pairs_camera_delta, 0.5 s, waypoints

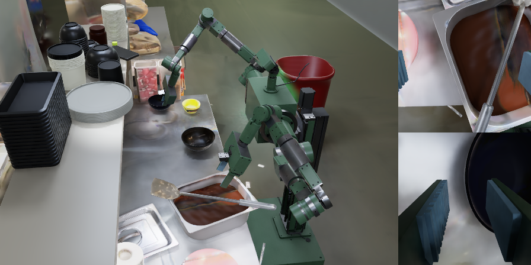R -203 -179 2300, -31 55 78, -20 -84 51, 28. L 86 158 1425, -41 77 48, -10 -56 82, 85. Camera 1243, 0 -83 -56

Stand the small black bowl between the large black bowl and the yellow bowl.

R: position x=-9 y=+4 z=+7 rotation rx=+0.8 ry=-1.2 rz=-3.3 grip=+1 | L: position x=+0 y=+0 z=+0 grip=+1
